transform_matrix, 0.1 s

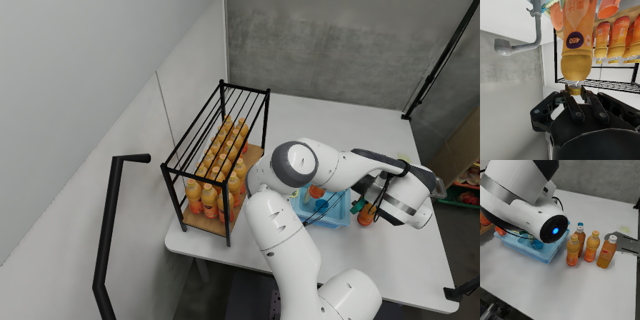R 538 -66 381, 65 75 -12, -76 66 2, 32. Camera -149 173 1152, 65 9 -76, 13 -99 0
matrix: -0.092 -0.755 0.649 0.538 -0.079 0.655 0.751 -0.066 -0.993 0.018 -0.120 0.381; gripper: 0.032

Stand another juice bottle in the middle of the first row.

matrix: -0.095 -0.735 0.671 0.524 -0.108 0.678 0.727 -0.103 -0.990 -0.003 -0.143 0.374; gripper: 0.000
